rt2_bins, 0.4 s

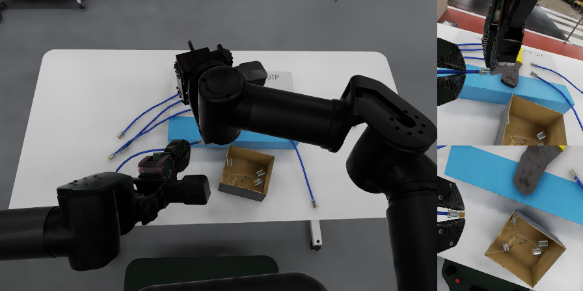R 454 1 163, -11 -4 -99, -94 -33 12, 12. L 432 49 159, 72 -37 -59, -68 -19 -71, 4. Camera 131 20 862, 40 -7 -92, -2 -100 6

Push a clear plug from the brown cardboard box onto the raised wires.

0 127 134 127 133 138 135 255 128 128 128 128 128 128 255
